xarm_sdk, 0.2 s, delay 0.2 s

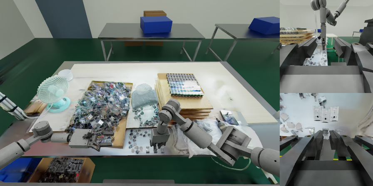R 414 -112 60, 1 0 -100, 8 -100 0, 16. L 392 154 210, -1 -100 -1, -100 1 0, 46. Base. Camera 105 2 851, 71 0 -71, 0 -100 1
right.set_servo_cartesian([414.2, -112.1, 59.8, 179.9, -0.7, 4.8])
right.set_gripper_position(180)
left.set_servo_cartesian([392.4, 154.0, 209.8, -169.2, -89.4, -101.5])
left.set_gripper_position(527)
base.move(0.0, 0.0, 0.0)

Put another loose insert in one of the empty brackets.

right.set_servo_cartesian([427.5, -100.3, 61.3, 179.4, -0.1, 17.7])
right.set_gripper_position(190)
left.set_servo_cartesian([392.4, 153.7, 209.6, -165.4, -89.4, -105.2])
left.set_gripper_position(538)
